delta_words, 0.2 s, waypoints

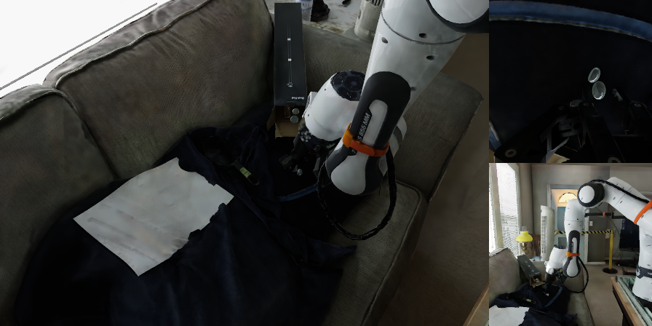R 125 725 647, -16 94 30, -81 4 -58, 26. Camera 818, 0 74 67, 100 0 0

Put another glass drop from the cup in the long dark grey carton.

R left 13 down 2 near 14 tipnear 1 cw 1 tipleft 1 open 1
